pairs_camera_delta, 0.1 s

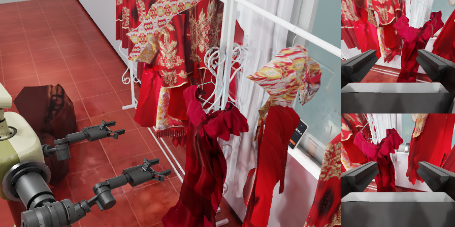R -28 246 1732, 78 -19 59, 60 46 -65, 78. L -274 73 2002, 77 -18 61, 62 45 -64, 78. Base. Camera 2298, 0 -83 -56

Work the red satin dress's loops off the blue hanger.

R: position x=-2 y=-10 z=-1 rotation rx=+0.4 ry=+0.2 rz=-0.4 | L: position x=+4 y=-6 z=-8 rotation rx=+0.2 ry=+0.5 rz=-0.4 | base forward=+0 left=+0 turn_left=+0.0
